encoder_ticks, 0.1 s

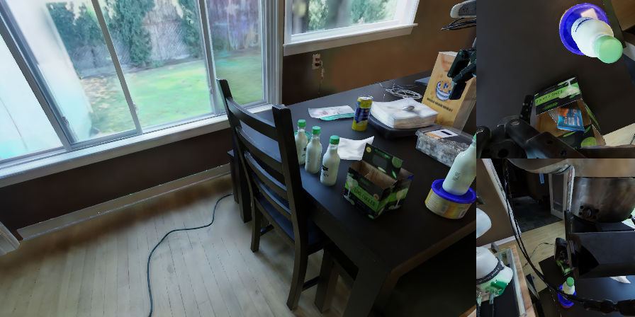R joints -54 -22 15 -146 7 123 -107, 322 -254 278, -1 1 -100, -89 46 1, 88. Camera 105 394 494, 77 -33 -54, -44 -89 -8
1438,1793,2217,390,2124,3452,827,88

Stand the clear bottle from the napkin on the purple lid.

1438,1795,2218,391,2122,3454,829,88
